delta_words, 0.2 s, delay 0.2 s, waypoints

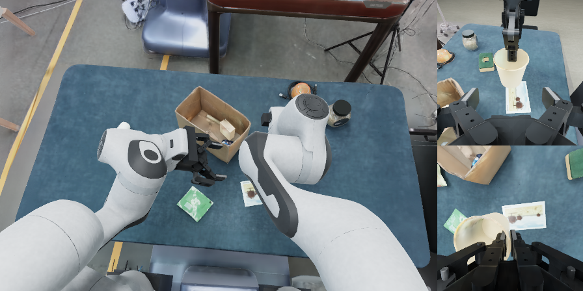R 148 849 317, -13 99 0, 99 13 3, 6. L 17 814 307, 81 57 10, 12 0 -99, 85. Camera 1087, 1 92 40, 100 -1 0

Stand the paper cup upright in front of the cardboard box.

R away 1 tipaway 0 close 1 L right 16 down 4 away 2 tipaway 0 open 1
